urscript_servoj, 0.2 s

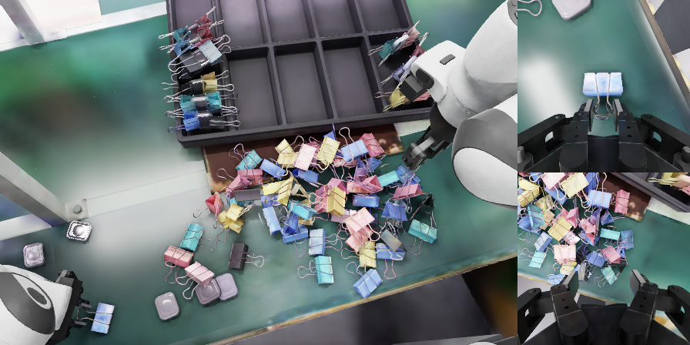R joints 27 -28 -20 -152 -11 125 -50, 380 -261 255, 0 0 -100, 34 -94 0, 60. L joints 14 3 3 -160 -21 153 108, 320 390 49, -10 -20 -97, -90 44 0, 22. Camera 158 89 936, 36 -10 -93, -27 -96 0
servoj([0.4643, -0.4847, -0.3414, -2.6499, -0.1923, 2.1840, -0.8642]) # right
rq_move(74) # right
servoj([0.2422, 0.0550, 0.0591, -2.7973, -0.3644, 2.6645, 1.8780]) # left
rq_move(188) # left

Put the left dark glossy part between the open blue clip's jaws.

rq_move(75) # right
servoj([0.2471, -0.0035, 0.0649, -2.8021, -0.3207, 2.6155, 1.8404]) # left
rq_move(255) # left
